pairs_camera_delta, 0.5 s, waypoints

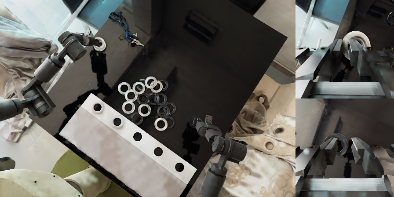R 270 115 1153, 7 -14 99, 97 22 -4, 28. L -286 -303 1236, 10 -20 97, 97 24 -5, 13. Camera 1202, 0 -19 -98

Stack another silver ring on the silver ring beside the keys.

R: position x=-135 y=-41 z=+14 rotation rx=+0.1 ry=+0.2 rz=+2.7 grip=+2 | L: grip=-2
